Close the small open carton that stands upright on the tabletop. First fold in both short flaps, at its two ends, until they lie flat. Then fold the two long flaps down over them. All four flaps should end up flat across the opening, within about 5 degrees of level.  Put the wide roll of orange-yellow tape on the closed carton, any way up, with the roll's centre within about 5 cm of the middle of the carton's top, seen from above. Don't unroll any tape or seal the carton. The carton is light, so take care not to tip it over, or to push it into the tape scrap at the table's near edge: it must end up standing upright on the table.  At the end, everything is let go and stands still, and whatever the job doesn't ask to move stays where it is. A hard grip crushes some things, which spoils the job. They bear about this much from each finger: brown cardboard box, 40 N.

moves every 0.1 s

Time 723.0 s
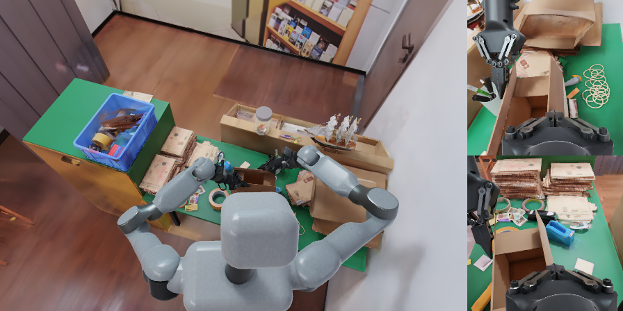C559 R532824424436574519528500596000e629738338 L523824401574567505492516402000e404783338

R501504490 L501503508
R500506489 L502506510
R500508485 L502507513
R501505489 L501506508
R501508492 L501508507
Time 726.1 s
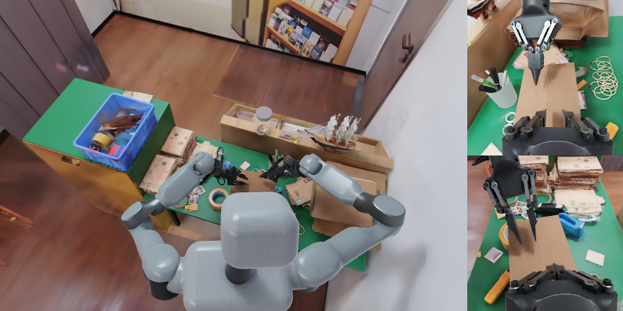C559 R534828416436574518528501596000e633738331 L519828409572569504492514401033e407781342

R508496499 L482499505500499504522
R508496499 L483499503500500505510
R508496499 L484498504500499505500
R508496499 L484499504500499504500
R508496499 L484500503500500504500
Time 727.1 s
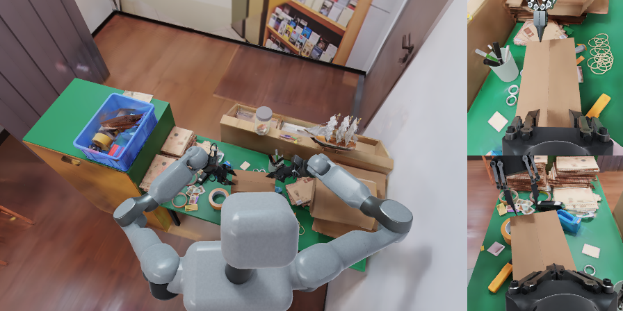C559 R542824414436575518528501596000e636736326 L505828411561579503491511401049e402775343

R508496499 L484499504500500505500
R508496499 L484500504500500504500
R509496498 L483503504499499505500
R510495498 L482504504499499506500
R510495499 L484503504500499506500
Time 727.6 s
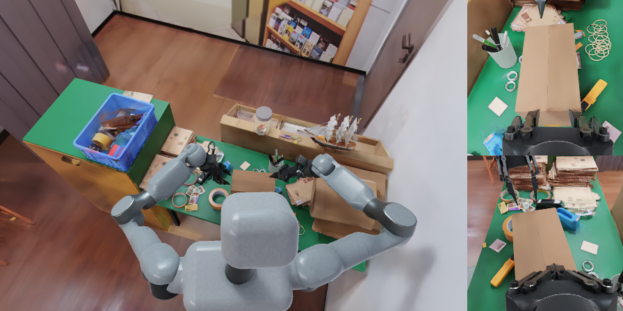C559 R546823413436575518528501596000e637736322 L498829412554584502491509401049e400771344

R510495499 L483503504500499505500
R510495499 L483504503499499505500
R508496500 L485503504500499505500e495486504
R508495500501500500540 L488506504500499505500e496486505
R510495499501499500540 L488509504500499505500
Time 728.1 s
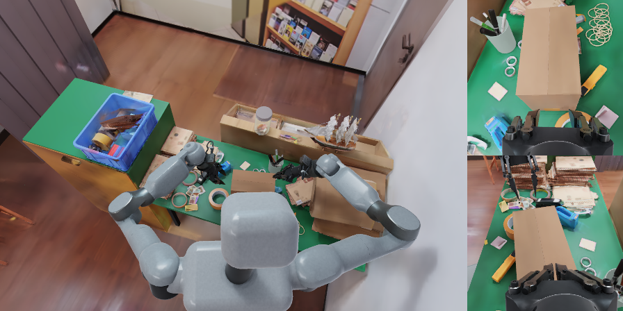C559 R550821412436574518528500596017e639735319 L491832413547588502491507401049e399767346

R511494499501500500540 L488511503499499505500
R512495500500500500540 L488511503499499506500
R512495499500500500540 L489510503499500506500
R512495500501500500538 L490511503500500506500
R509496500501500500523 L491508503500499504500
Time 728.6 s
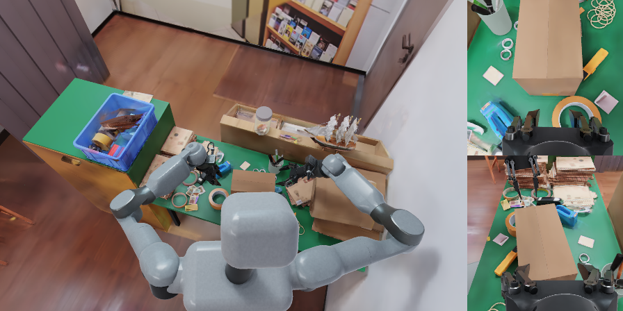C559 R555818410436574518528500596084e640734316 L486838414538592501491505400049e400765348

R508496500500500500510 L495509502500499504500e501491505
R508496500 L495512503500500504500e503491507
R510496501 L496514502500500505500
R510496500 L495514502499499505500
R510495500 L496514502499499504500
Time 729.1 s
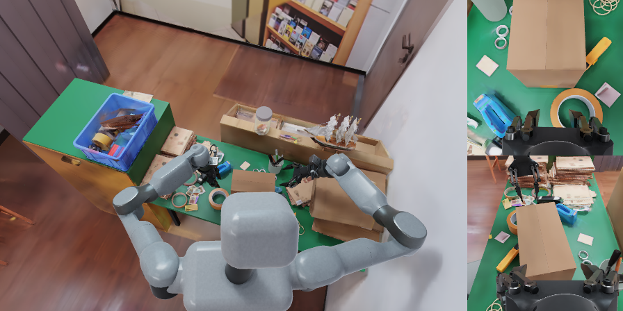C559 R559817409436574518527501596089e641734314 L485844414532595500492503400049e402764350

R510495500 L496513503500500504500
R509496501 L496512502500500504500
R506498501 L498508501
R505498501 L497508502500499502500
R506498500 L497509503500499503500e503496505
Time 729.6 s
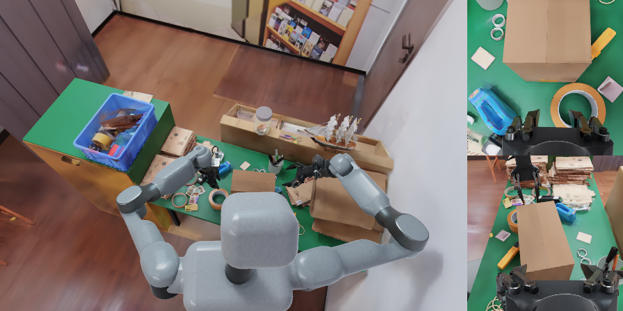C559 R562815409436574518527501596089e641733312 L483849414527596499492502400049e404764351

R507497501 L498510501500500503500e504495506
R506497501 L497507502500500503500
R505498501 L497506503
R505498500 L498506503500499502500
R505498500 L497506502
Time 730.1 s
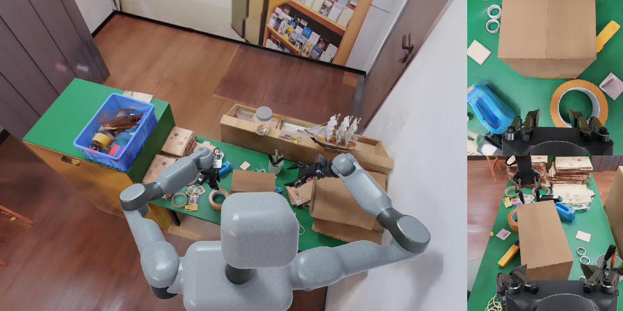C559 R564814408436574518528501596089e642733311 L483853414523597499492500400049e406763353

R504498501 L498505502500500502500
R504499501 L498505502
R504499501 L499505501500500502500
R504498501 L498504502
R504498501 L498505502501500502500
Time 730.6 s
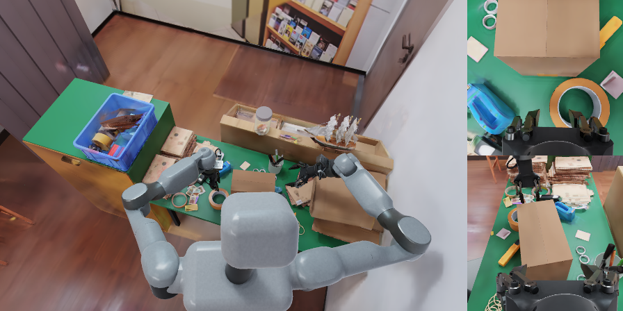C559 R565814408436574518528501596089e642733310 L483855414521598499492500400049e408764354

R504498501 L497505502
R504499501 L498505501500500502500
R504499501 L498505501
R504499500 L499505501
R504498500 L498505502500499502500
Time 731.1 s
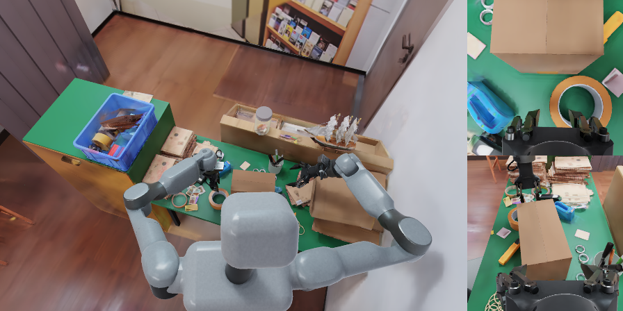C559 R567813408436574518528501596089e642733309 L482858414518598498493500400049e409764354

R503498501 L498504502e502496504
L499501501
L498498503
L499499503
L498499502
L499499502
L499499502
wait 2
